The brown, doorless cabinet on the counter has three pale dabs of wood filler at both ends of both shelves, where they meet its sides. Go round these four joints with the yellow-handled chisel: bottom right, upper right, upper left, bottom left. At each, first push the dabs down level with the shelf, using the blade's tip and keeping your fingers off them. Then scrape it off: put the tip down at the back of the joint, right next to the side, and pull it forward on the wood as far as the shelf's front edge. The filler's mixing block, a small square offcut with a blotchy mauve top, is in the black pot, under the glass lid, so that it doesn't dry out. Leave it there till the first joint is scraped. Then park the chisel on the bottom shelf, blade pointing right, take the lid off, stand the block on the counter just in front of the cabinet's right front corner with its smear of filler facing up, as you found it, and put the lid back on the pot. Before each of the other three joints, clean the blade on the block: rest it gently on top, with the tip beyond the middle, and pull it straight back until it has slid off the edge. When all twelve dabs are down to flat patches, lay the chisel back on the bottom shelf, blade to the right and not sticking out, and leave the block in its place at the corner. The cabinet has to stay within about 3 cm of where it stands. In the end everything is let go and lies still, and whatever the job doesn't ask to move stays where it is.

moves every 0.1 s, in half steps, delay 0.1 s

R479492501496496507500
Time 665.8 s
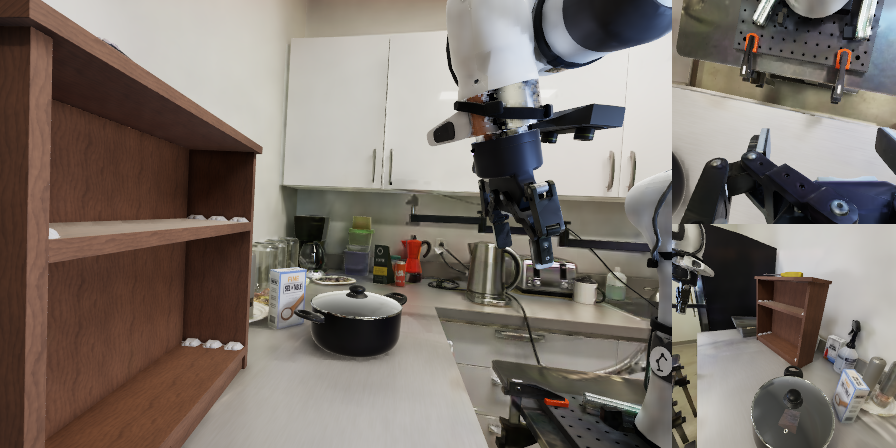C502 R560514357531594516499517401088e654412352

R460482503493494516500
R434470504490490524500
R418460506486486531500
R422458507486486528500
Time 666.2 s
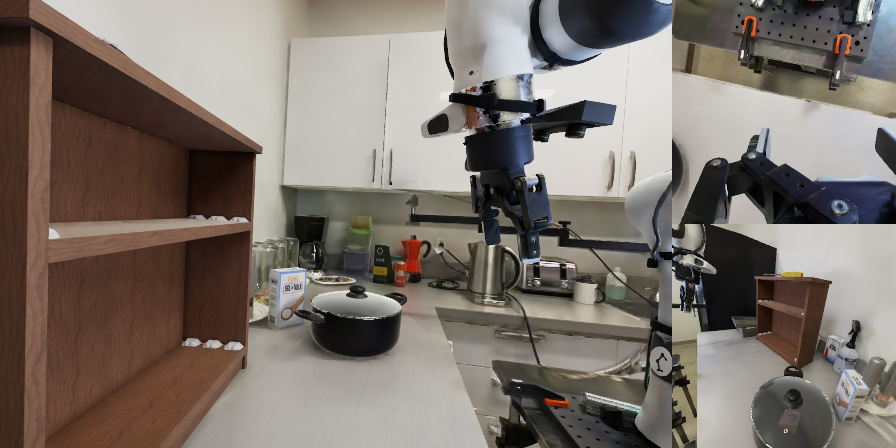C502 R554513357523596514501515401088e654412352

R422456507484486530500
R418456506484484533500
R422458501484486533500
R429460500484486530500
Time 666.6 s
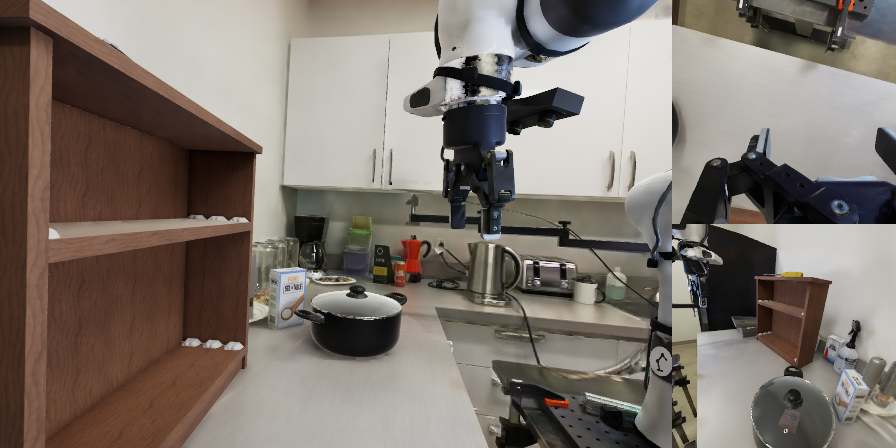C502 R541507359508599510505509401088e654412354

R438462497484486527500
R446466497486488523500
R453470496489490520500
R462476496490490516500
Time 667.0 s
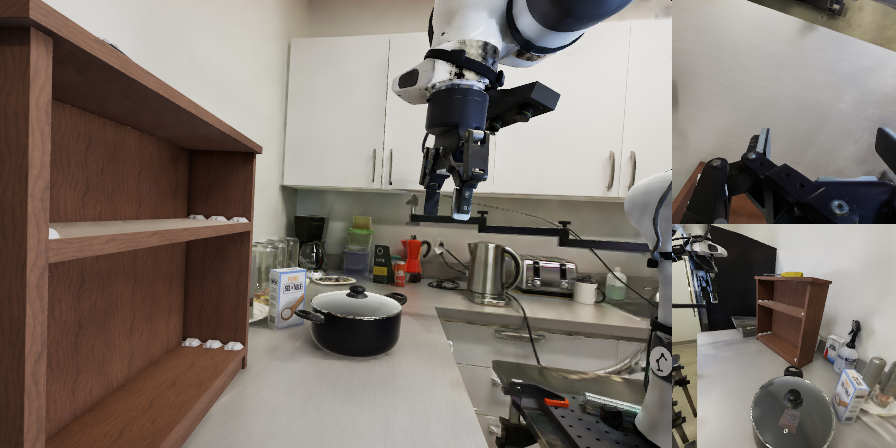C502 R532502360495600504510505401088e654412355

R469480494492492514500
R473484493492492511500
R476486493493494510500
R477486494493494510500
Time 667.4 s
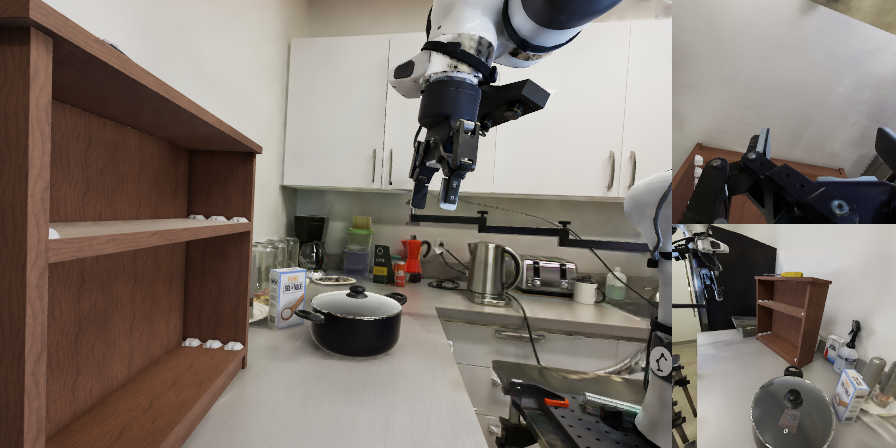C502 R528500360488599502512503401088e654412356

R476486496493494510500
R476488496492494508500
R483490494493494507500
R487492493494496503500
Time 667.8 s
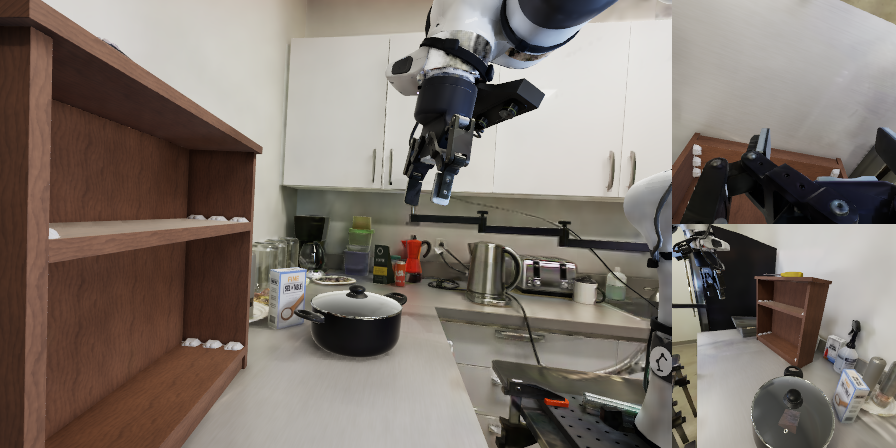C502 R525499360485599500513502401088e654412356

R490496493496496501500
R490496493496496501500
R492496494
R492496494
R493498496
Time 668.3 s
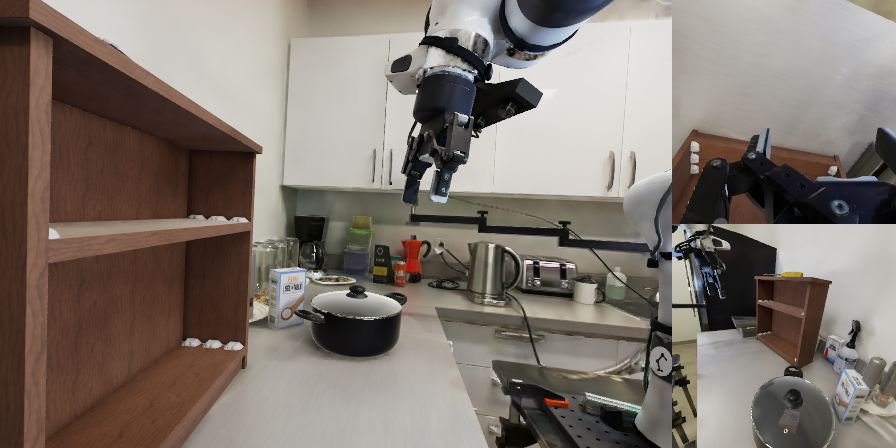C502 R524498360484599499514501401088e653412356

R494500497
hold
hold
hold
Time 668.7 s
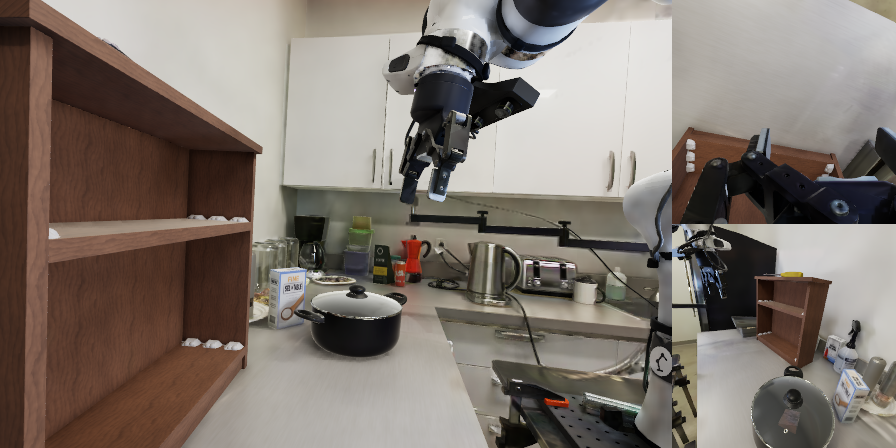C502 R524498359484599497515500401088e653411357

hold
hold
R493490504503492503462
R484480510504484504462
R469466517507472507464
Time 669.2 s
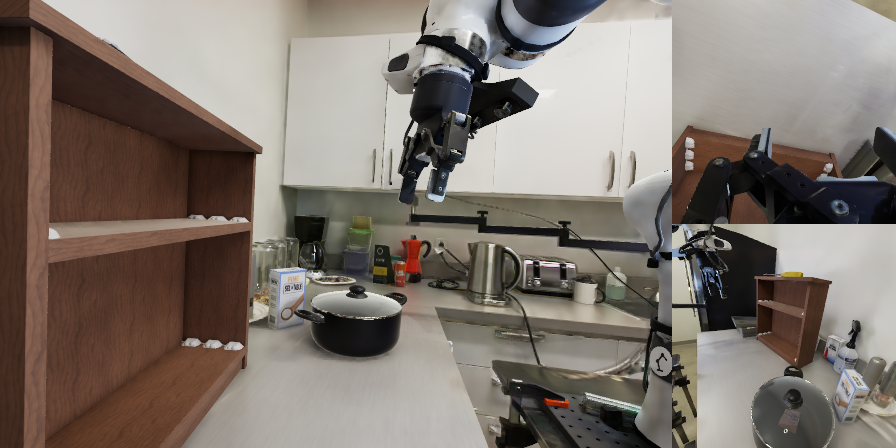C502 R523498359483598497517500402080e652411357

R458456525510464510475
R449450531514458511485
R443446537517454511500
R442446538517452511500
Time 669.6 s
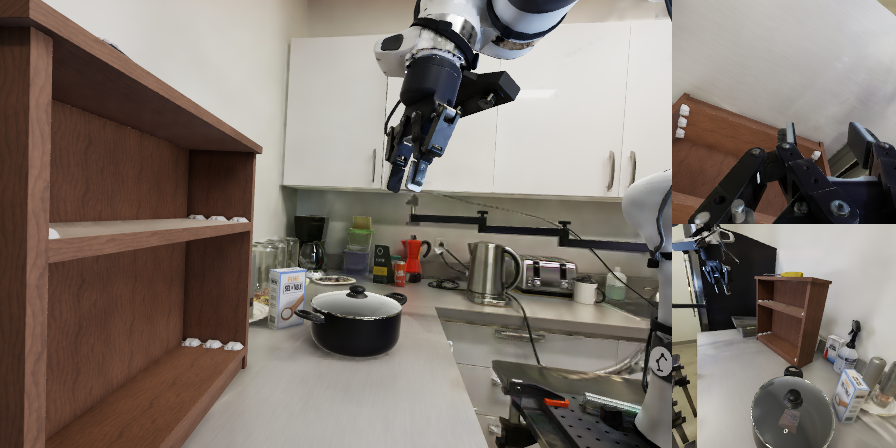C502 R516490362477597496537505407049e651411359

R441446537517450511500
R441446537517450511500
R441446537518450510500
R439446535520450511500
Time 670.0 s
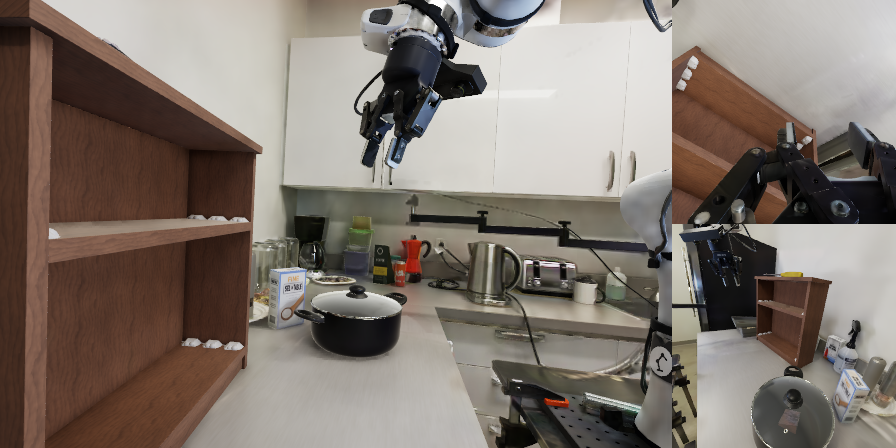C502 R508481367471595495559514420049e646410362

R439446535520450511500
R439446535520450511500
R438444537518450510500
R438444537518450510500
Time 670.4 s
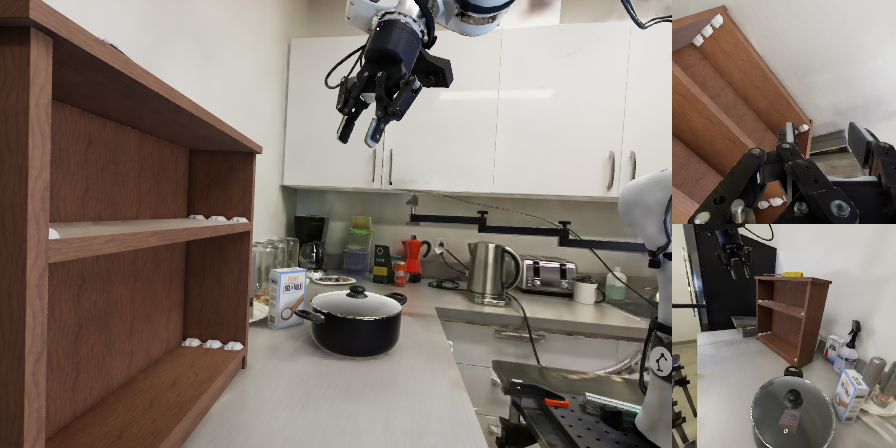C502 R500472371465594494575524439049e641409364

R439444535517450511500
R439444532516450510500
R441444528516450510500
R436444527514450508500
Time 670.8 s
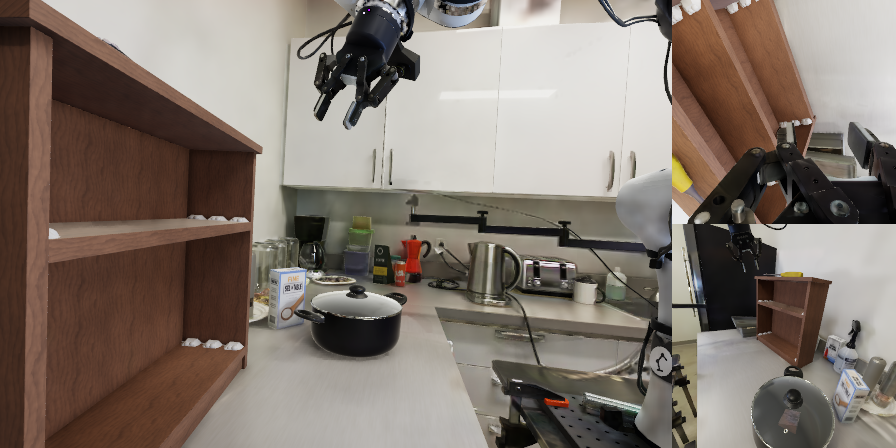C502 R492465376460591493585534459049e636408366

R432444525513450507500
R425448524513452507500
R419450524511454506500
R432462517510464501500
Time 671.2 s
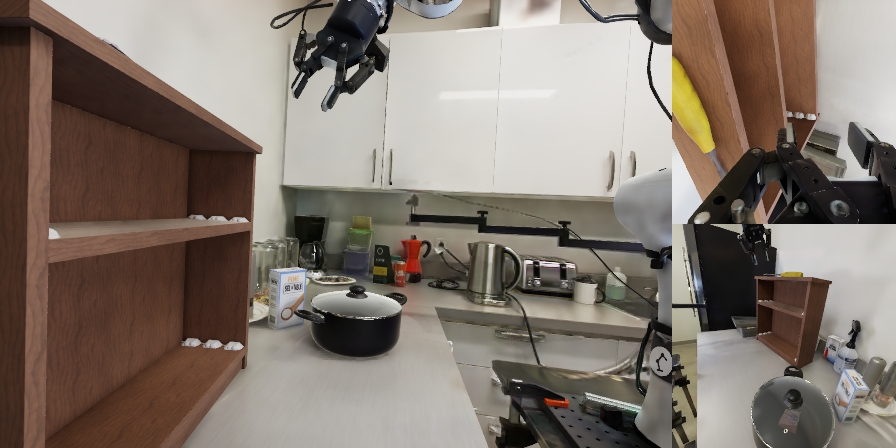C502 R481456381455589488589543486049e627408367

R426470514508470500500
R419474513508472500500
R424478511507476501500
R417484513506482500500
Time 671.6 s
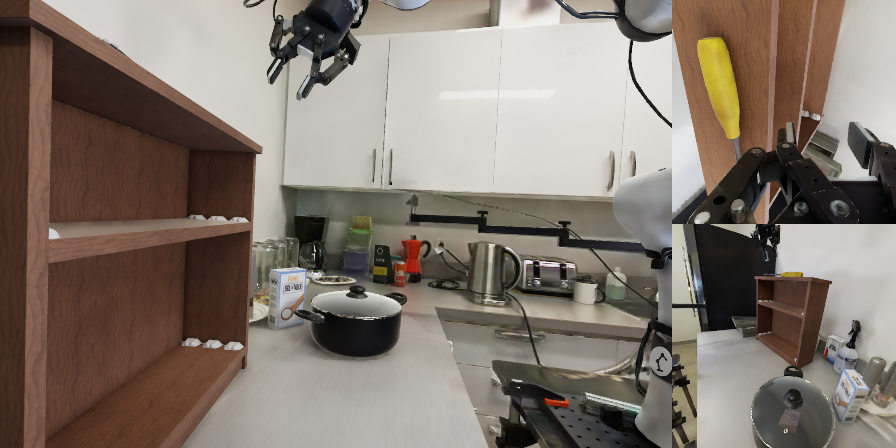C502 R470451383454588485589546501049e615409366

R409490511503488497500
R418494508501492496500
R419500510503496494500
R426504511503498494500
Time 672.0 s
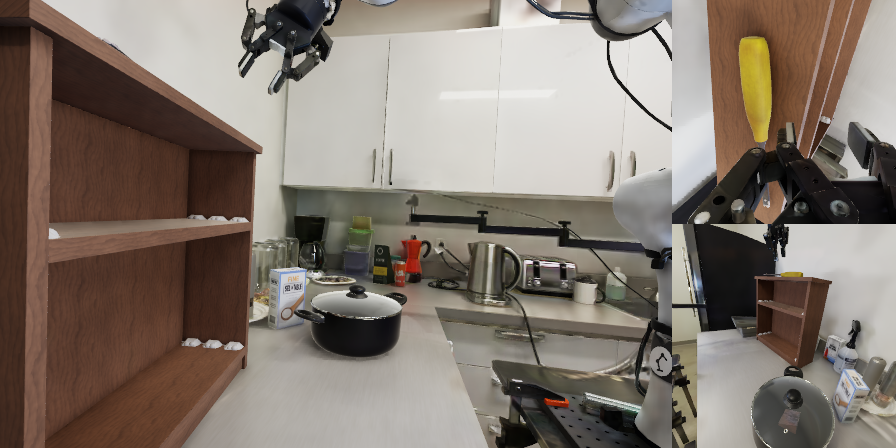C502 R458450384454587484588547506049e602412364

R435504511
R443502511
R458500511
R467500510
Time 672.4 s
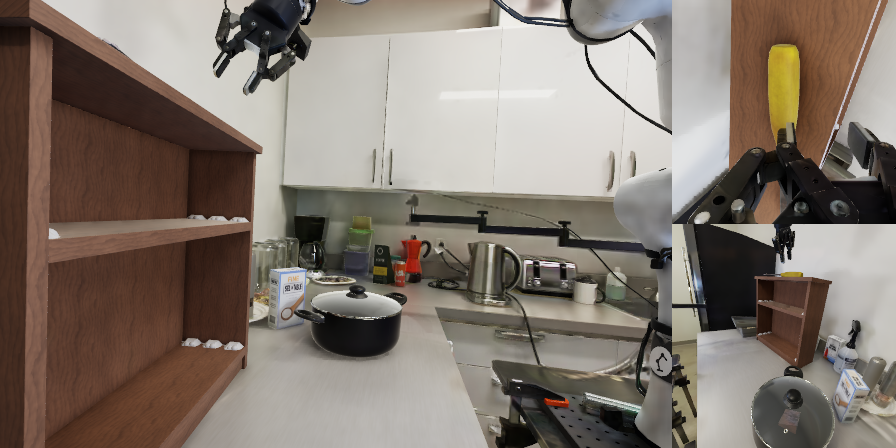C502 R449450385455588485588547507049e592415363

R475500508
R479500507
R482502507
R483502506
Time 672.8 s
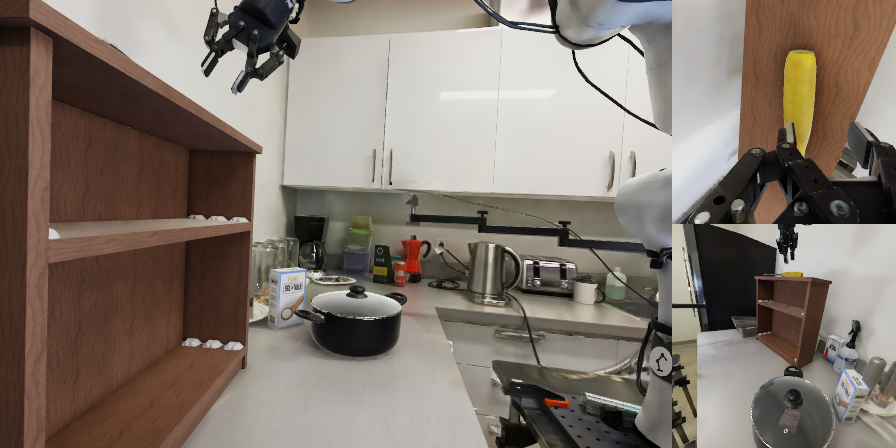C502 R445450385455588485588547507049e587418363

R483504506
R487504504
R493504504
R499504504
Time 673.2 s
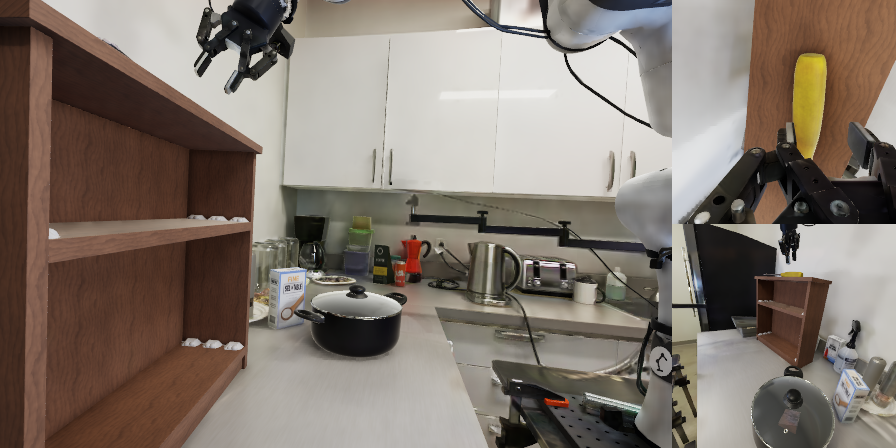C502 R443450386455588486588547507049e584420363

R503502503
R506502503
R504502501
hold
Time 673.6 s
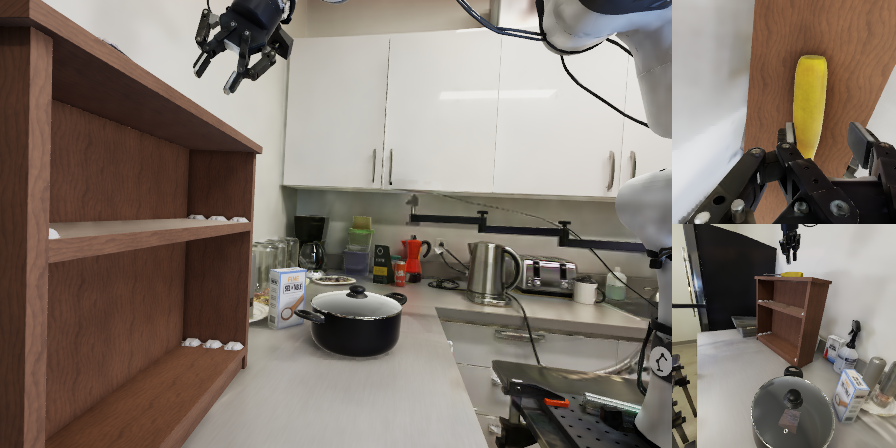C502 R443450386456588485589545507049e583421364

hold
hold
hold
hold
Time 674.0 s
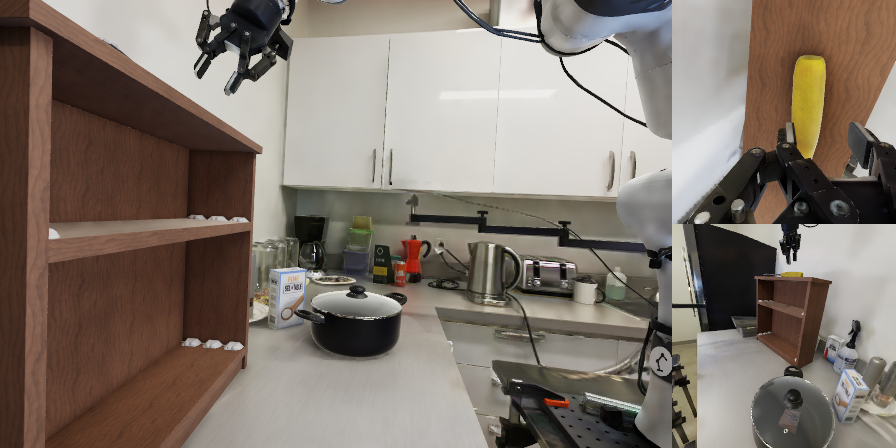C502 R443451386456589484589545507049e582421364

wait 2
R492518497
R480534494
R480534494
R475540494
R473536496
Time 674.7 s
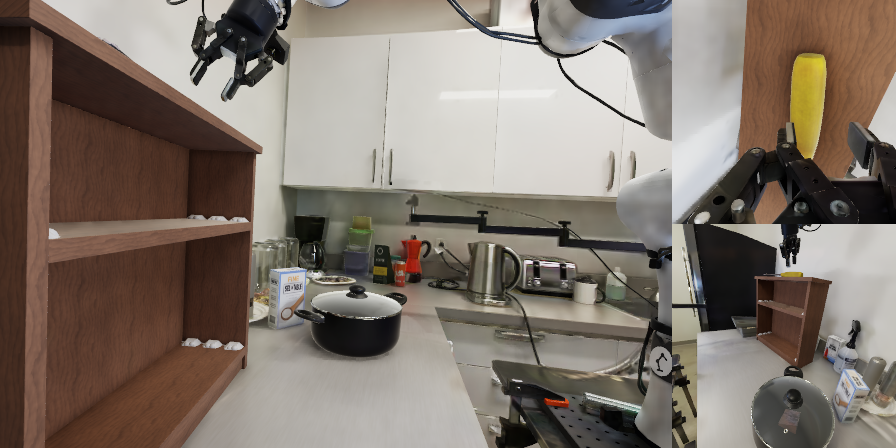C502 R441455385458589484590543508049e581422364

R473534496
R477528497
R480524497
R483520500
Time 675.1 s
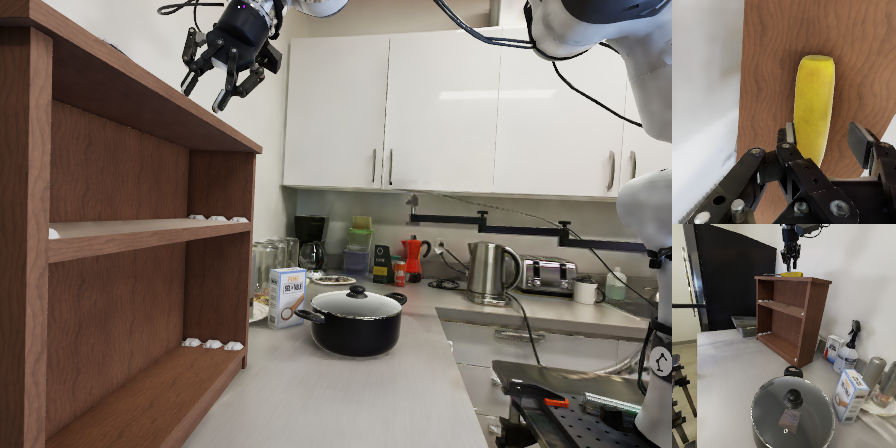C502 R438459384458589484590543508049e579424364

R486514500
R489512500
R489512500
R487514501
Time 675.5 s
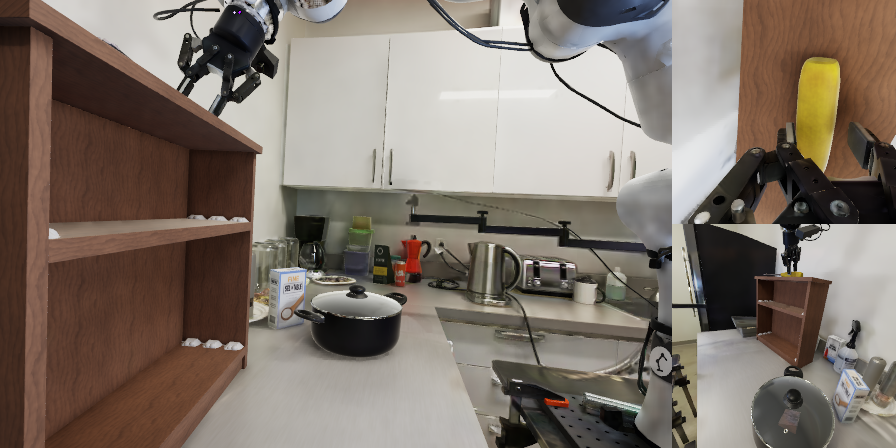C502 R437462384458589484590543507049e577424364

R487516501
R490514501
R492510500
R494506500
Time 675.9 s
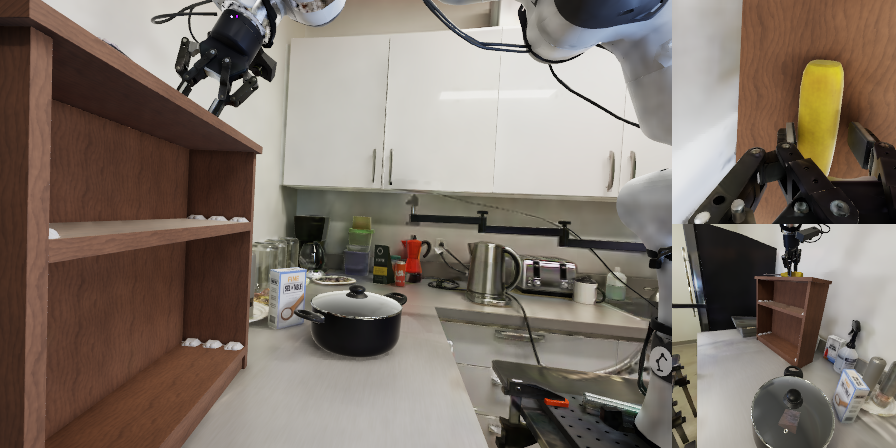C502 R436463384458589484590543507049e577425364

R494502500
R496502501
R496502501
hold
